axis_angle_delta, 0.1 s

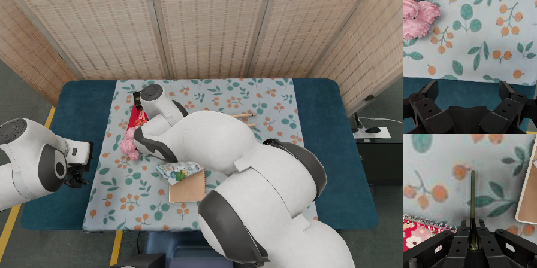R 566 119 42, 2 1 -100, -98 -19 -2, 4. L 391 383 152, 0 0 -100, -100 0 0, 85. Camera 194 -26 878, 41 0 -91, -3 -100 -1

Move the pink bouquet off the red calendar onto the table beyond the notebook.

right position: -0.8 -0.2 2.8; rotation: 0.00 0.94 -0.33 0.9; gripper: 0.0
left rotation: -0.12 -0.06 0.99 0.1
